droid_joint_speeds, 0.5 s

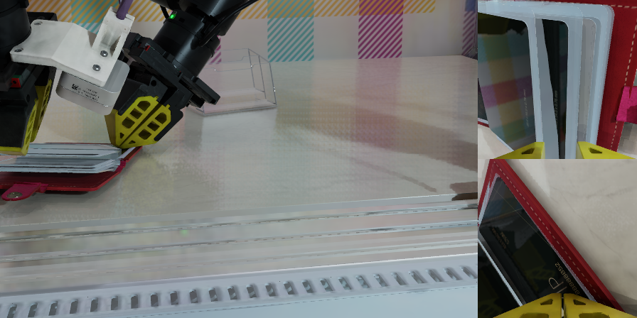R joints 47 122 75 -25 -38 30, 222 83 16, -28 60 -75, 30 -69 -66, 0. L joints -61 63 27 -41 -17 46, 134 162 44, 36 -6 -93, -90 24 -36, 15. Camera -390 60 180, 94 -14 -30, -15 -99 -1

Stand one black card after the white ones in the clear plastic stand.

[0.00, 0.00, 0.00, 0.00, 0.00, 0.00, 1.00, 0.00, 0.00, 0.00, 0.00, 0.00, 0.00, 0.83]
